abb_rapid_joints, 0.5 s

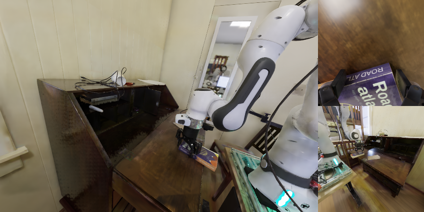R joints -22 6 21 -160 -15 166 -44, 371 4 0, -1 -3 -100, 84 -54 1, 85. Camera 391 488 385, 32 -89 -32, -91 -38 17
MoveAbsJ [-22.3,5.9,20.6,-159.9,-14.8,165.9,-44.4], vmax, fine, tool0;
g_MoveTo 84.9;

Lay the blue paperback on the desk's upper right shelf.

MoveAbsJ [-22.1,6.0,20.6,-159.5,-14.8,165.3,-44.1], vmax, fine, tool0;
g_MoveTo 84.4;
